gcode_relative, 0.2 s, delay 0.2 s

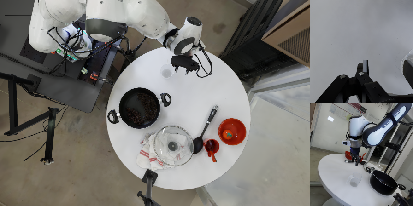R 571 90 151, 12 -46 -88, -99 -6 -11, 52. Camera 517 -188 1333, -2 5 -100, 93 37 0

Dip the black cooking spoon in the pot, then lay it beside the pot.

G91 G1 X38.1 Y-41.3 Z-5.0 A5.7 B-3.1 C-1.1 S32.1
